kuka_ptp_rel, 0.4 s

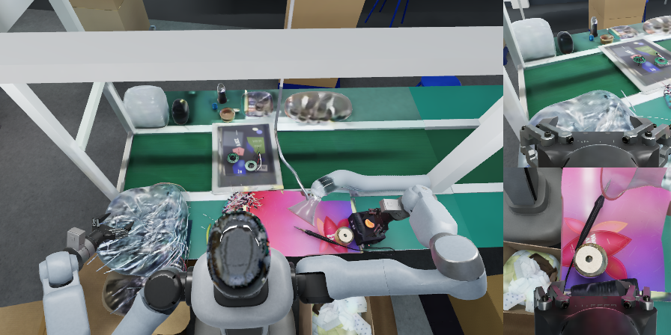R joints -52 -29 -16 96 35 25 -57, 256 -525 144, 0 28 -96, 100 0 0, 74. L joints 131 -52 -109 -122 -51 33 51, 293 459 254, 75 -29 -59, -36 -93 0, 103. Camera -135 -13 1352, 50 -3 -86, -4 -100 1

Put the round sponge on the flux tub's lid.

END
